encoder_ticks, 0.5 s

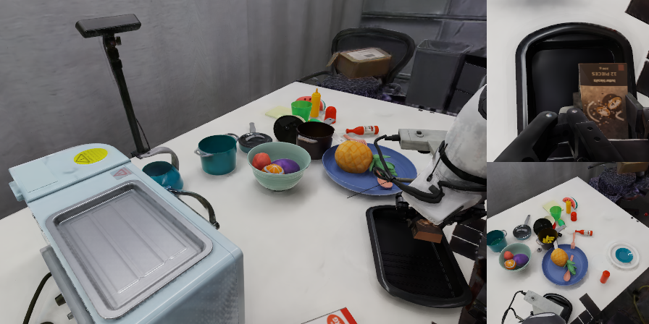R joints -3 -7 15 -164 -53 150 -57, 344 13 79, 14 -42 -90, -90 -43 6, 45. Camera 312 576 512, 57 -62 -54, -75 -66 -3
2012,1963,2216,178,1448,3755,1404,45

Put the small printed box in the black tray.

2057,2057,2295,206,1359,3760,1574,5
